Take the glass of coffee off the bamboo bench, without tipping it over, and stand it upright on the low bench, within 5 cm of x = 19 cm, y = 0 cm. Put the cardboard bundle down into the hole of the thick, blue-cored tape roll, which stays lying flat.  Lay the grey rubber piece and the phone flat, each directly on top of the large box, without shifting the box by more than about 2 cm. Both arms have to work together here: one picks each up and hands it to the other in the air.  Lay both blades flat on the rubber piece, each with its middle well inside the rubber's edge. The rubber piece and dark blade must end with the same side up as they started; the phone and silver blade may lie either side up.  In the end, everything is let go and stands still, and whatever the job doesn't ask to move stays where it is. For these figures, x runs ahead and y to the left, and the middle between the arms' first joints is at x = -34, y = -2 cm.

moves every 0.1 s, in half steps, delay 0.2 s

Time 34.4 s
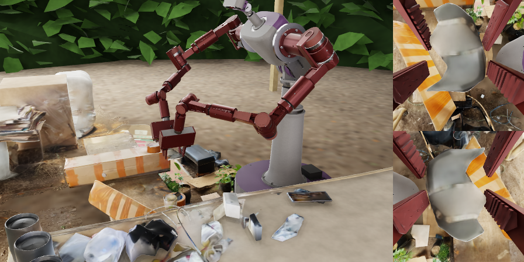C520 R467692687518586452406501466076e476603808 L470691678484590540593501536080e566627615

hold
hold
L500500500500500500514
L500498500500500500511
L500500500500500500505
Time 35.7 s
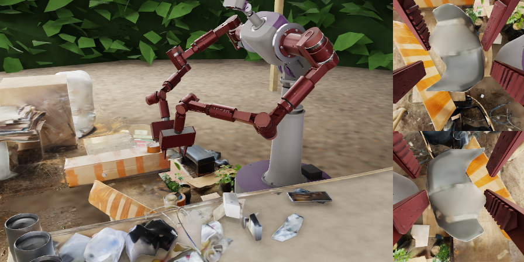C520 R466692687518586452406500466076e476603809 L470690679484590540593501536091e566627614

R474500565 L535448434497492497500
R461506582500512500500 L554460418495484492500
R455510588500522500500 L567474412493478489500
R448514589500530500500 L575484406492476488500
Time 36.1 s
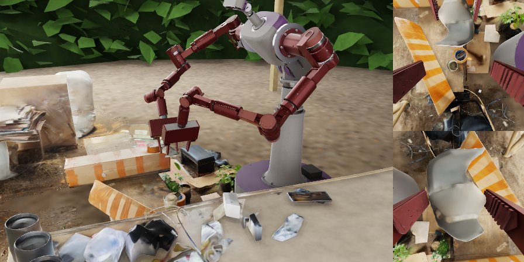C520 R462692698517586451405500468076e475603819 L476680668484591538592500540091e571626606

R447514587500534500500 L578486403490474486500
R447516587500536500500 L581488402490472486500
R445516586500536500500 L581486402492472488500
R445518586502536501500 L583486403492472486500
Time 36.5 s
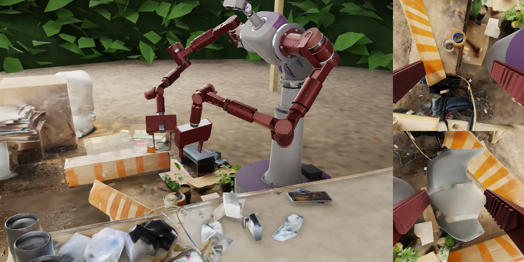C520 R451694716506585448400501491076e476601836 L492676649487595529582494556091e583627595

R445516584502538501500 L583488403490472486500
R447516585499536502500 L587488409490472486500
R447516587499536502500 L592490413490472486500
R447516587500536500500 L598492419490472486500
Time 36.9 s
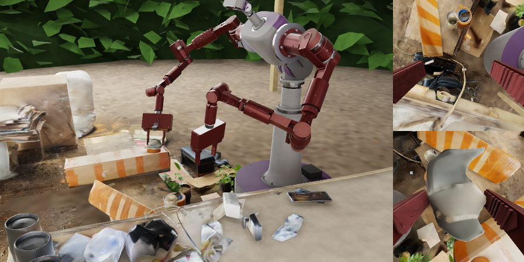C520 R439697733491585449402501519076e479599850 L509673628491597521568491573091e598627585

R447516587500536500500 L605494424490472486500
R447516587502538501500 L610498432491472484500
R447514585502536501500 L612500439491472484500
R447514585500536500500 L616502447490472486500
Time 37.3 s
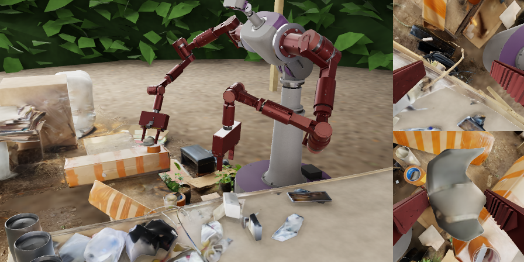C520 R428701752477586453411501545076e482597860 L530671612498599513549490586091e614624578

R447518587500536500500 L619504450490472486500
R447524585501536503500 L620504453490472486500
R452528584502538501500 L622504453490472486500
R457536582500536500500 L623504456493472485500e604466502
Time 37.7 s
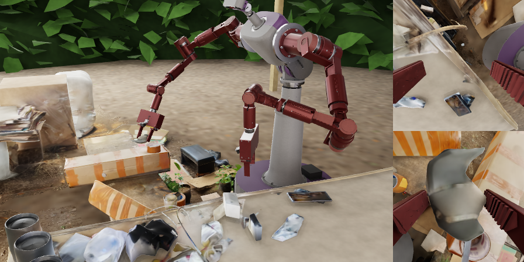C520 R417704769465585461427501568076e485596866 L554671601506600507529492595091e634620575

R457542580500536500500 L623504456493472485500e602460506
R465544570500532500500 L615506459492474486500
R471540560500528500500 L604504462492478488500
R479544545500522500500 L586508470493482489500
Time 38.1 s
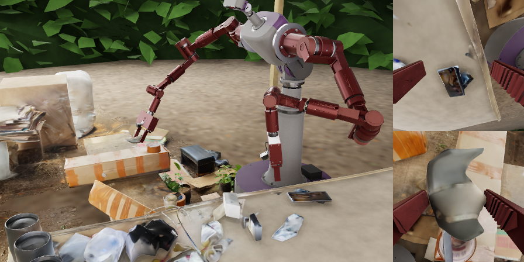C520 R407712786456585473448501585076e488598868 L579672591516599503507496600091e655612574

R483544534502516501500 L571512475495484490500
R490544520500510500500 L547526483496490494500
R495544509 L529540490497494497500
R499534502 L514536497e511512517
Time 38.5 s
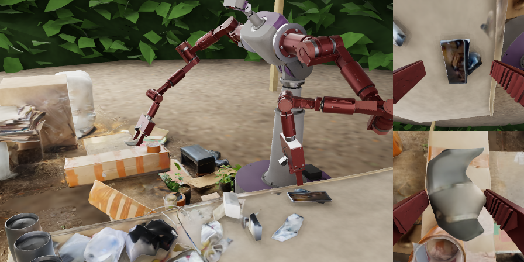C520 R403721796452585480462500592076e489603866 L596674585522598501494500600091e669603575

R503522499 L504528500e503518514
R500510500 L501516503
L500504500
hold
